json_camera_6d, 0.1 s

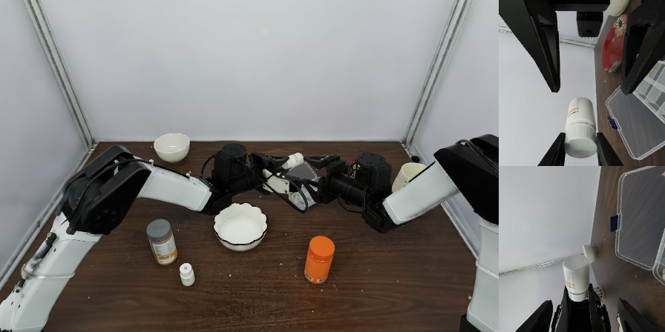R 153 12 814, -65 -34 68, 0 89 45, 62. L 93 -4 829, 79 -29 54, 2 89 45, 28. Camera 648, 0 -78 -63
{"right": {"position": [0.153, 0.012, 0.814], "rotation": [0.758, -0.296, 0.581, 0.005, 0.894, 0.449], "gripper": 0.062}, "left": {"position": [0.093, -0.004, 0.829], "rotation": [0.610, 0.341, -0.715, 0.024, 0.894, 0.447], "gripper": 0.028}}

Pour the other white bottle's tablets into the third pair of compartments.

{"right": {"position": [0.155, 0.009, 0.816], "rotation": [0.761, -0.296, 0.578, 0.001, 0.891, 0.454], "gripper": 0.063}, "left": {"position": [0.100, 0.001, 0.820], "rotation": [0.593, 0.356, -0.722, 0.015, 0.892, 0.452], "gripper": 0.000}}
